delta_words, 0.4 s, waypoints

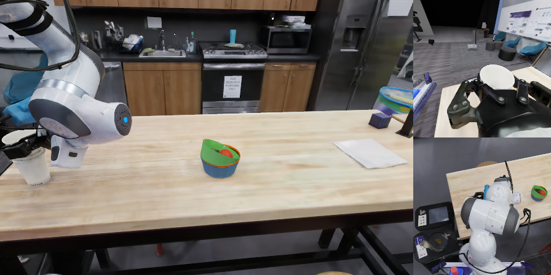R -479 333 547, -92 32 24, 24 -4 97, 78. Camera 459, 1 49 87, 100 -2 0

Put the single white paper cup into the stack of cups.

R up 1 near 1 cw 1 open 10
